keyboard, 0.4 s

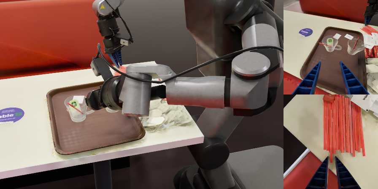R -108 727 1411, 27 95 -16, -50 0 -86, 16. L -141 570 868, -49 53 69, 81 -1 58, 47. Camera 739, 0 53 85, 100 0 0

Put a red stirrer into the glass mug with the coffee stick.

R> a1 r2 s1 x16
